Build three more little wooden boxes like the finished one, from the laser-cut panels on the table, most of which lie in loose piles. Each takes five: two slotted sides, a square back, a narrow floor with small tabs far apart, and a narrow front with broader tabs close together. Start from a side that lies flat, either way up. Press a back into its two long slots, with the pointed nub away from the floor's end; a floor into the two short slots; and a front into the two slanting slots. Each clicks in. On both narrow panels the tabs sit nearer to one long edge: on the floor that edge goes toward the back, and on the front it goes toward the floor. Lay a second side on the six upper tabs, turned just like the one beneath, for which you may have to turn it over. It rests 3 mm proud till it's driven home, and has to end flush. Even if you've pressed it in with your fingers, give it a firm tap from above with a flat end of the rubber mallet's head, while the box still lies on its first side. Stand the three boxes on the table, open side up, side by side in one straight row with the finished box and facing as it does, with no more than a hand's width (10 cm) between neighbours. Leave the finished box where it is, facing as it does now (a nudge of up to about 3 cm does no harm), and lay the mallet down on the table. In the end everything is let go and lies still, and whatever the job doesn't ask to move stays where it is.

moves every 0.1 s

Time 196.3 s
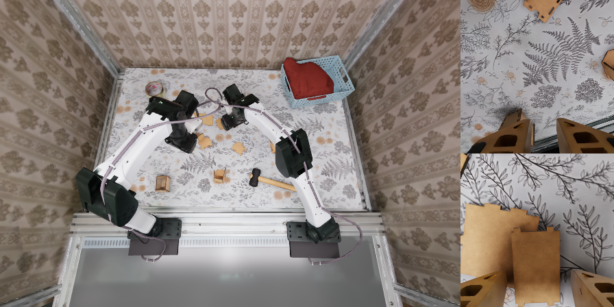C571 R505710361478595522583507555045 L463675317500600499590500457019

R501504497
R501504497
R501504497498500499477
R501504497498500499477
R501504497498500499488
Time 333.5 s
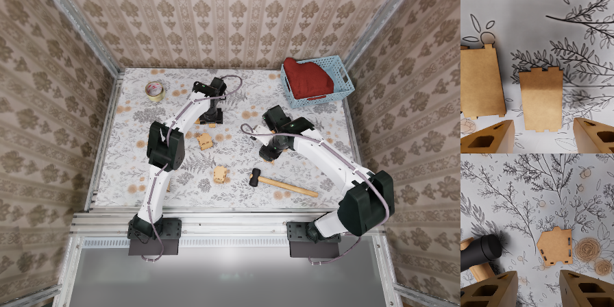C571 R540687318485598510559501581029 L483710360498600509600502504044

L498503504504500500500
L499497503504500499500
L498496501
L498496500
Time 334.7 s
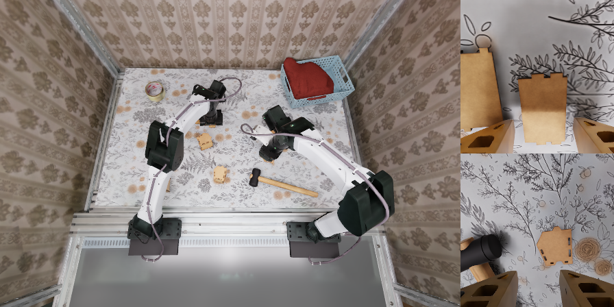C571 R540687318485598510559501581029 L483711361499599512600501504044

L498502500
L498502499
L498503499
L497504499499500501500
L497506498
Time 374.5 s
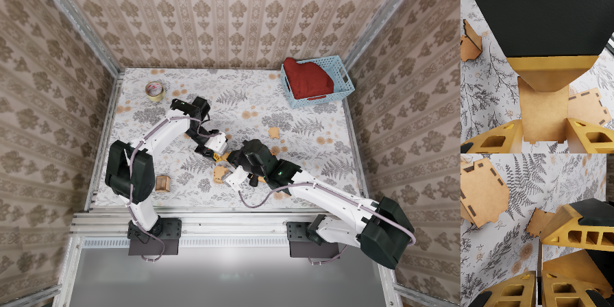C571 R502677307436567539443425535002 L498682311563568463450500414033

L500500500500500500516
L500500500500500500511
R502502499 L500500501
R502503498 L500500501
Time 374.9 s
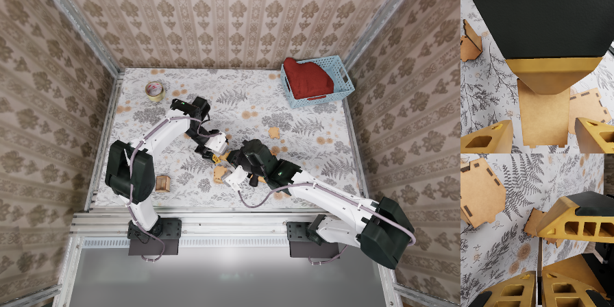C571 R502676307436566539444425534002 L498681311563569463449500414046

R502502498 L500501500
R501501499 L495499503
L489497506
R509486494497501499499 L481494511
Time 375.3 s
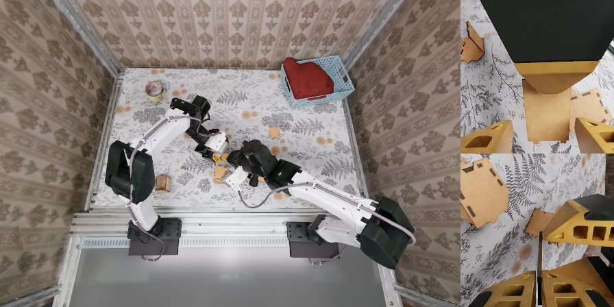C571 R502677307436567539443425535002 L498680312563569464449501414046

R516472489495502498499 L474494513
R523468498484516501499 L466502522493492509500
R525467511474530505499 L463510526487486518500
R530485517465541507499 L465521532481477526518
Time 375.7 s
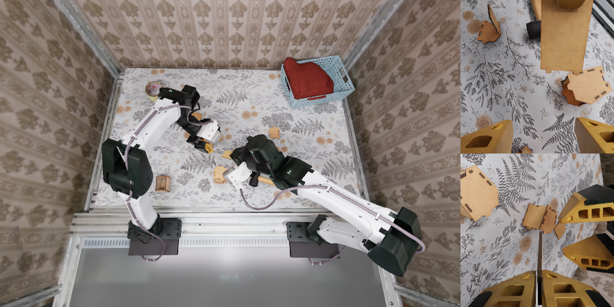C571 R506666307438568539452428550002 L490676321562572469457499410050

R538504517459548506499 L467527533478470531518
R542519513456551505499 L468529533478464533509
R541523511456553505499 L468529534479460534500
R541521509458555505499 L468529535481456533500
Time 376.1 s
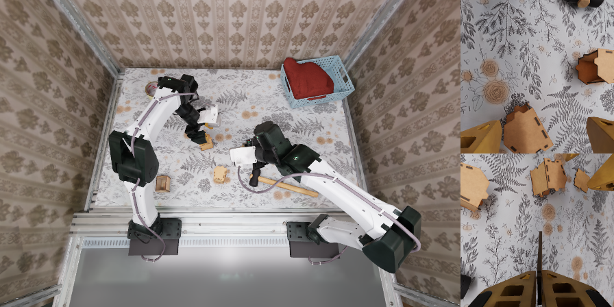C571 R517668313453579539491452587002 L484680333549584477491478403064

R541518508461557506499 L468529535482454532500
R542516506463558506499 L467530534484452530500
R542516504464559505499 L467530535486451529500
R542515502466561504499 L466529535489450528500
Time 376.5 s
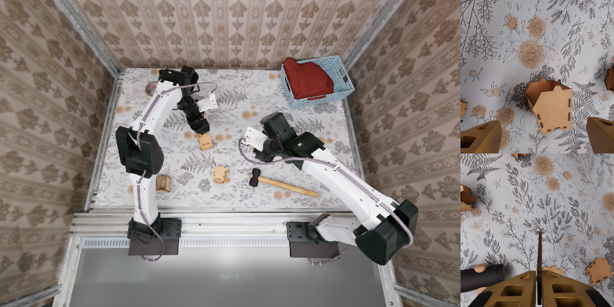C571 R528671317467588533544483588002 L478684345535593486539473412064

R542513499467561504499 L466529535491449527500
R543513496469562503499 L465528534493448525500
R544512495470563502499 L463528534495447524500
R543511493472564500499 L463528533497448522500
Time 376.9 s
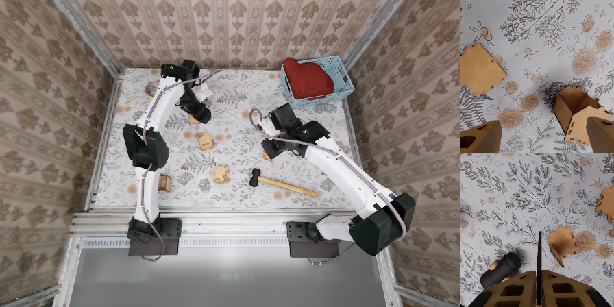C571 R540674318480595524587506550002 L472687356519598497580483442064

R542511491473564499499 L463528532499449521500
R542510488474564498499 L467532527499458517500
R542510487475564496499 L471537523498466515500
R540510487477561495499 L476543513496478511500
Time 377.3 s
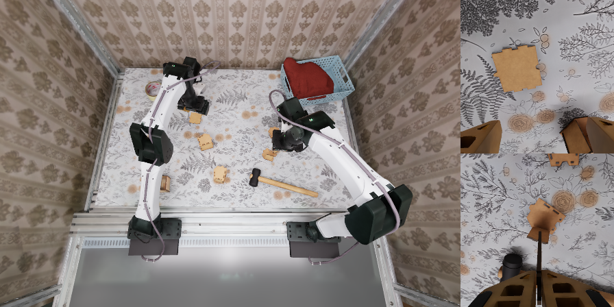C571 R550676319490598514599512490002 L467692364507600503597494475064

R537511485479557494499 L480547505495486509500
R529520487483545494499 L482539501495492507500
R522529491486534495499 L484531503497495505500
R509532495489522495499 L486523507500496504500
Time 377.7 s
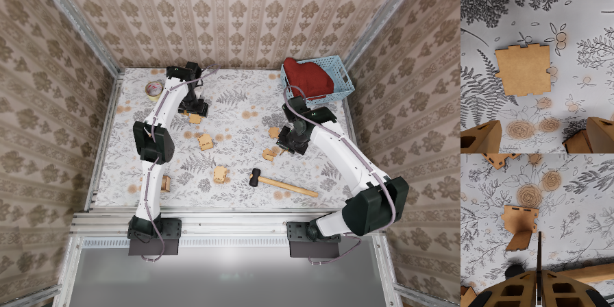C571 R557681318496600505586506450002 L466697364504600500598496482064

R499534498490513495499 L486522506499497504500
R493525503493508496499 L486521505499497504500
R492518504494505497499 L486519505499497504500
R496513501495503497499 L488519503499498504500
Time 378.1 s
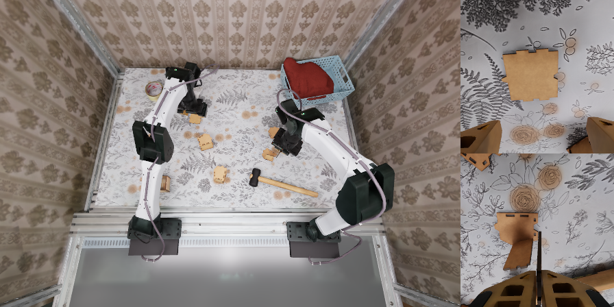C571 R554688319498600501582502443002 L464699365503600501599498484064

R500510500496503497499 L492517501498499503500
R502508500497502498499 L497511500
R503508498496502497499 L501504500
R504509496496502497499 L501498501
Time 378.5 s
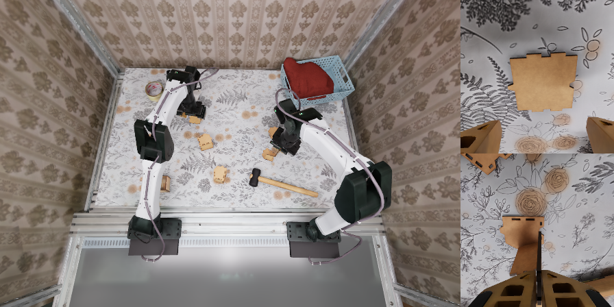C571 R554689320497600503582504443002 L462704365500600498599500485064

R504509494495502497499 L501496501
R505509493494502497499 L502496500
R505509492494501496499 L502496500
R505509491493501496499 L501496500
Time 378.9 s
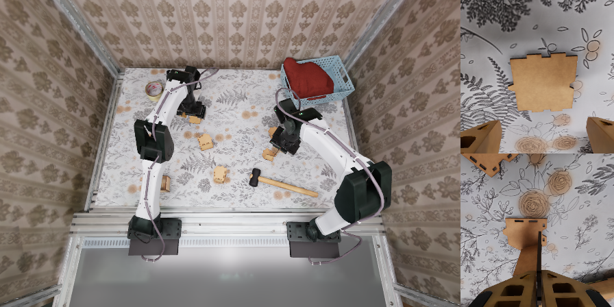C571 R553689321497600503582505442002 L462704365500600498599500485064

R505509491493501496499 L502496500
R505507491494501497499 L501496500
R505503492495501497499 L501496500
R504500493497501498499 L501496500
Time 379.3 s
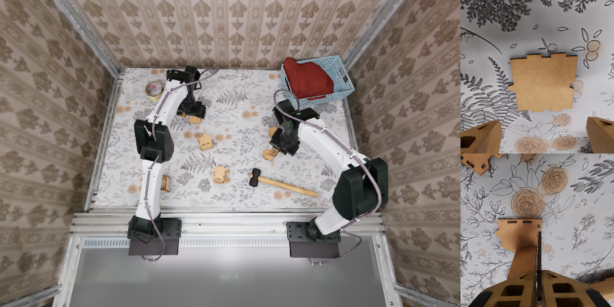C571 R554691320499600500581501442002 L462704365500600498599500485064

R503500495497500498499 L501496501
R502500497 L501496500
L501496500
L501497500
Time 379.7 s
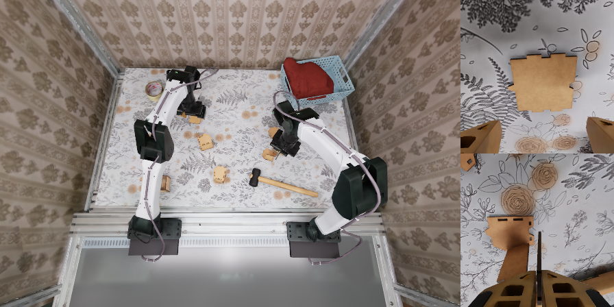C571 R555692318500600497581498441002 L462704365500600499599500485064

R499498502 L501497500
R499498502 L501497500
R499498502 L500498500
R499498502
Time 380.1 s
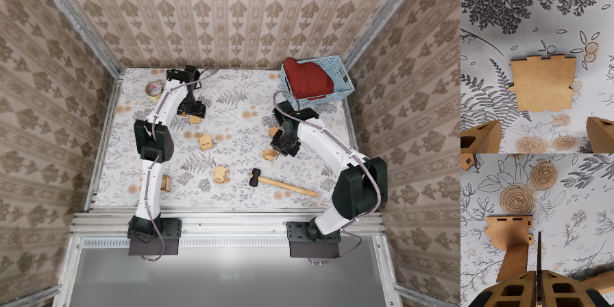C571 R555692318500600497581498441002 L462703365500600499599500485064

R499498502
R499499502
hold
hold
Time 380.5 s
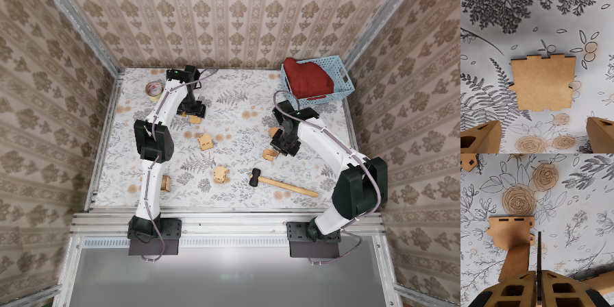C571 R555691319500600497581498441002 L462703365500600499599500485064

hold
hold
hold
R499503501 L502508501504499499512
R498505502 L504516503506499499512
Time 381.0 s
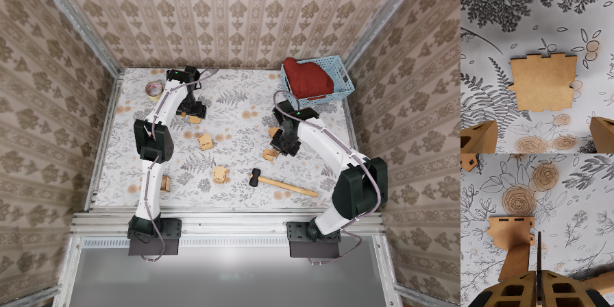C571 R555691319500600497581498441002 L462704365500600499599500485069

R498506502 L504516504507500499506
R497508502 L504511510508499498500
R497509503 L504507510508499499500
R497508503 L503503507506499499500
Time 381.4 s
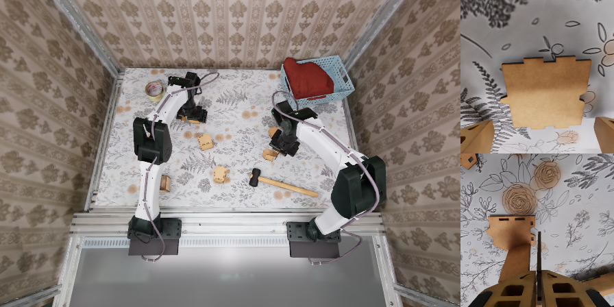C571 R554692319501600497581498442002 L462710363500600500599500485075

R497509503 L503501506505499499500
R497511502 L503500506505499499500
R497512502 L502500504504499499500
R498513502 L502500503503499500500
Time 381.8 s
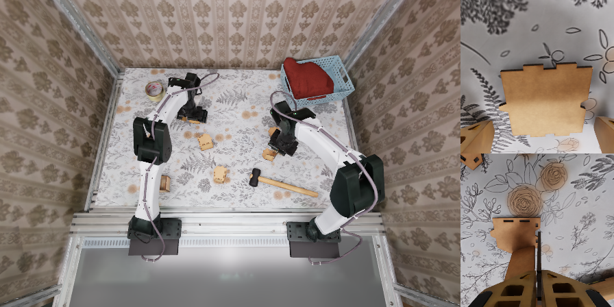C571 R553693320500600497582498443002 L462711364501600501599499485075

R499513501 L502499503503499500500
R499513499 L502500503503499500500
R499512499 L502500503503499500500
R500511498 L502501503503499500500
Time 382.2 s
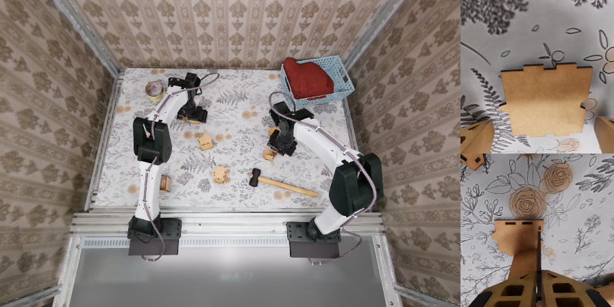C571 R553695320500600498582499443002 L462711364501600501599499485075

R500510499 L502502503503499500500
R501509498 L502503503
R501508498 L502504502
R501508498 L502505501
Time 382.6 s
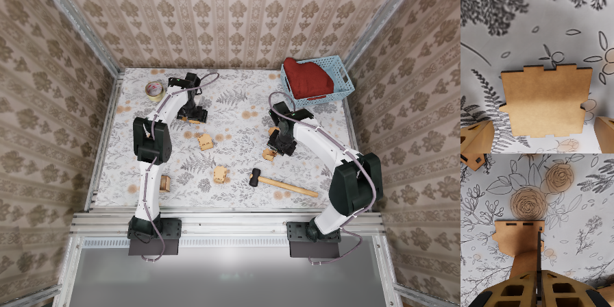C571 R553695320500600498582499443002 L462711364501600502599499486075

R501508498 L502505501
R501507498 L502505501
R500504500 L502505501
L502505501
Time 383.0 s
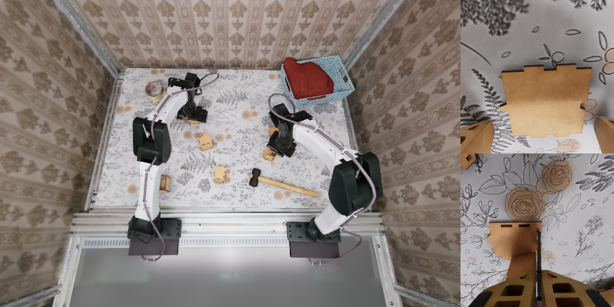C571 R553697319500600497581498442002 L462711364501600502599499486075

L502505501
L502505501
L501505501
L501505500
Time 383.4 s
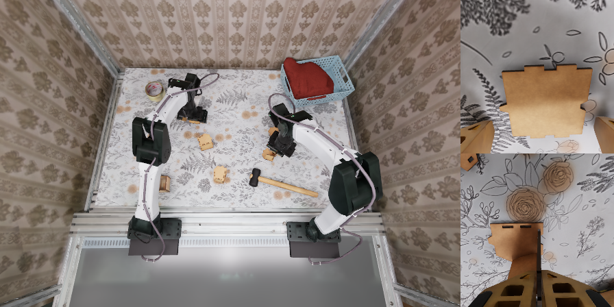C571 R553697320500600498581498442002 L462711364501600504599500486075

L501505499
L501504499
R501501500 L501504499499501500466
R501502500 L501504499499501500466
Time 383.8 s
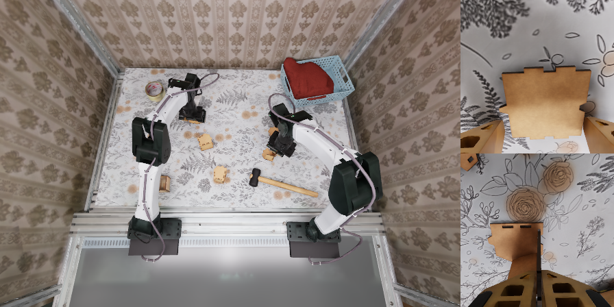C571 R553697320500600498581498442002 L462711365501600505599500486055

R502502500 L501504499498501500482
R502503500 L500504498498501500490
R502503500 L500504498498501500490
R502503500 L500504498498501500490
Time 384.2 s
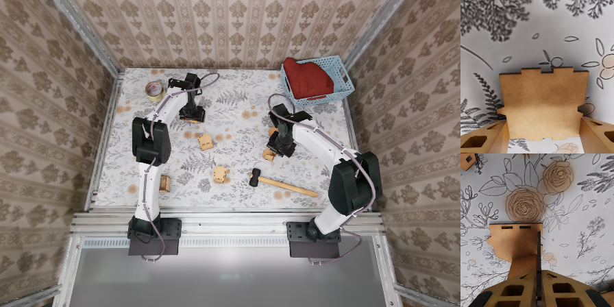C571 R553698320500600497581498442002 L462711365501600505599500486051

R502502501 L500504498
R502502500 L500504498
R502502501 L500504498
R502502500 L500504498
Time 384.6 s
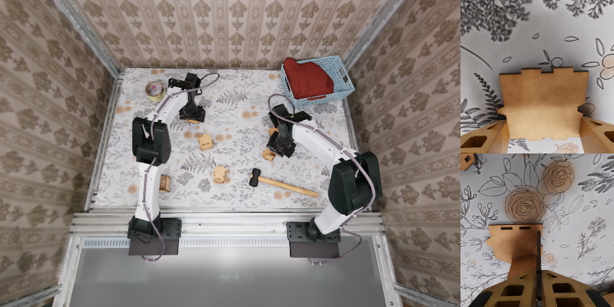C571 R553698320500600497581498442002 L462711365501600505599500486051

R502502500 L499504498
L499503498
L499504498
R500501500 L500503498
L500503498
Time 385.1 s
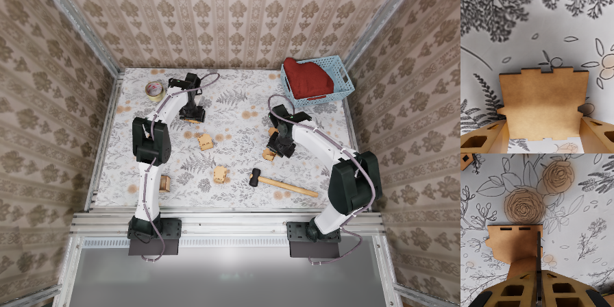C571 R553699320500600497581498442002 L462711365501600505599500486051

R500502499 L500503498
L499503498
L499503498
L500503498
L500503498
L499503498
L499503498
L499503498
L499503498
R501505498498500498499 L500503498
R502509496496500497499 L500503498
R504516491493500496499 L500503498
R506523487491501495499 L500503498
R508531482488501494499 L499503498
R511538477485501493499 L499503498
R515552465479501491499 L499503498
R519563455474501489499 L500503498
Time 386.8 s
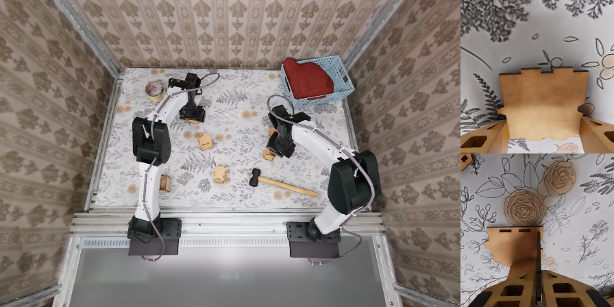C571 R553699320500600497581498442002 L462711365501600505599500486051

R518558456476501489499 L500503498
R500500500500500500499 L499503498
R500500500500500500499 L499503498
R500501498 L500503498
R501503496 L500503498
R501502496 L500503498
R501501496 L500503498
R501500496 L499503498
R501499496 L499503498
R501498496 L499503498
R501497496 L499503498
R501496496 L499503498
R501495496 L500503498
R501496496 L500503498
R501496496498500499518 L500489499
R501495496498500499518 L500475499
R501495496498500499513 L508468496500505497490
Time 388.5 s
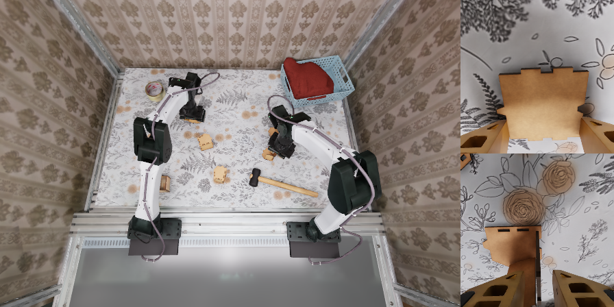C571 R553699319501600497581498442019 L462711365500600503599500485052

R501496496 L516461494501511494490
R499485499 L525461489503517490490
R498475503 L532458489505521487490
R497467505 L534456487507523485490
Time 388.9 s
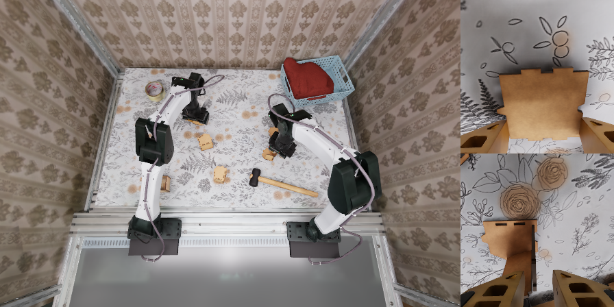C571 R553697319501600495581496442019 L467709362504600499596496473052

R498464503 L535452487509524484490
R496468498501499503500 L534452488511524483490
R492471496502498505500 L535454490512525482490
R484473496504497511500 L535457489513525481490
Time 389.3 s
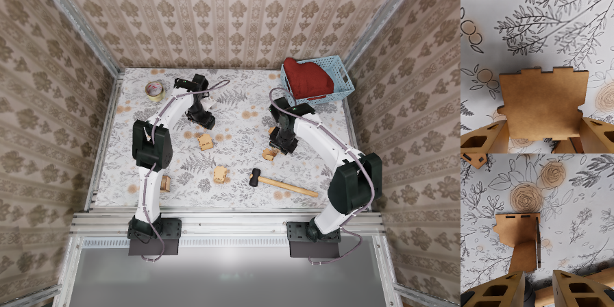C571 R552690320501600495582496442019 L477704354516599497584484449052

R475469498507495516500 L535459489513525481490
R468467499510493521509 L534459487514524481490
R464467499512492524509 L534458487515524480490
R462470500513491525505 L533457485515524480490
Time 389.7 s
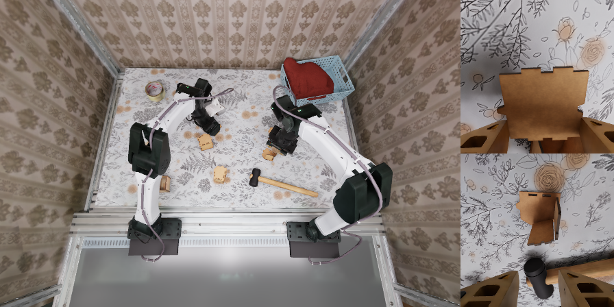C571 R547683318487599500584511447027 L484701347528596495568477430052

R461473499513490526500 L533456485516524479490
R461474500513489526500 L533457484516524479490
R461472500514489526500 L532458482516524479490
R461470501514489526500 L531459481517524479490
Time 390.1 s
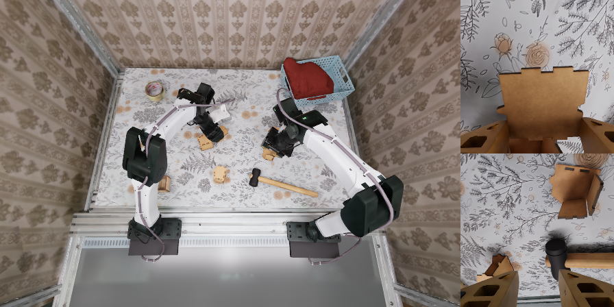C571 R539679316469595504584529455028 L492698340539592493547474415052

R461468500515488526500 L530459479517524478490
R463469500515488524500 L528459478517524478490
R465469499515488523500 L528459478517524477490
R466470499514489522500 L526459477518523477490
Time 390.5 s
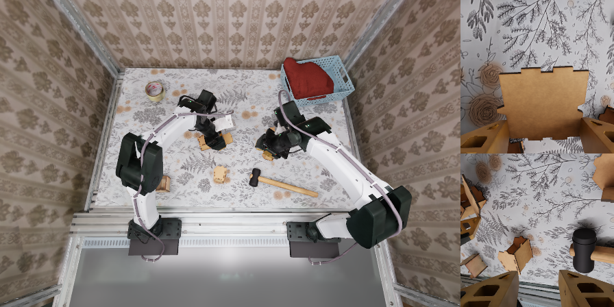C571 R532674314454588508582546465028 L497695331549587490523476406052

R468471499514489522500 L525460475518523477490
R470473499514490520500 L523460476517522478490
R472475500513491518500 L522461479516520479490
R474475502512492516500 L518464483514516480490
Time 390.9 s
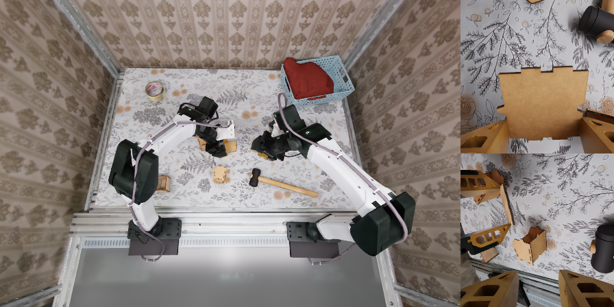C571 R527673312445583509578555472028 L501692323556581486503482402052

R476477503511493515500 L515466485513513482490
R479480503511494514500 L513467488512511484490
R481481501510494513500 L512467490511509485490
R482481502510495512500 L512467491510508486490
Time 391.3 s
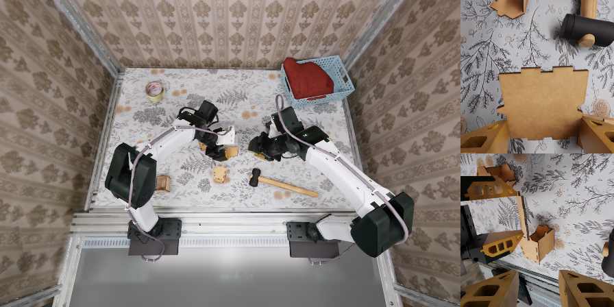C571 R523673312440580509576560476028 L503691319561578484491487401052

R483479503509496511500 L510469493509506487490
R484481503509496510500 L509470492508506487490
R484482502508496510500 L508470491508506487490
R484484502507497510500 L508470490508506488490
